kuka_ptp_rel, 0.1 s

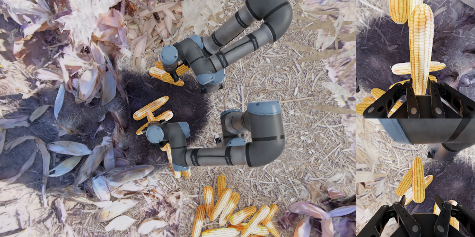R joints -77 -47 -141 -82 90 181, 222 -295 153, 0 0 -100, -21 98 0, 86. L joints -99 -87 -126 -53 80 -108, 394 -35 126, 5 -19 -98, 99 16 2, 40. Camera 282 29 1469, -2 -5 -100, -96 27 1

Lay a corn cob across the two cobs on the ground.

R: GRIP(85.4)
L: PTP_REL {A1 -1.27, A2 -2.23, A3 2.13, A4 0.27, A5 0.07, A6 -1.98}
L: GRIP(0.4)
